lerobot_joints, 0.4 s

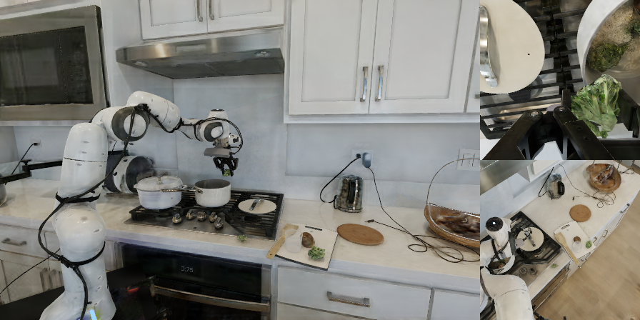R joints 12 12 7 -96 3 125 -17, 656 233 224, 23 16 -96, -54 84 1, 44. Camera 54 -817 515, 54 83 -18, 84 -55 -1
{"j1.pos": 12.1, "j2.pos": 12.4, "j3.pos": 6.9, "j4.pos": -96.4, "j5.pos": 2.9, "j6.pos": 124.8, "j7.pos": -16.7, "grip.pos": 51}

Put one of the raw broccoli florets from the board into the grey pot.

{"j1.pos": 14.9, "j2.pos": 11.2, "j3.pos": 9.3, "j4.pos": -98.2, "j5.pos": 2.2, "j6.pos": 125.3, "j7.pos": -17.1, "grip.pos": 5}
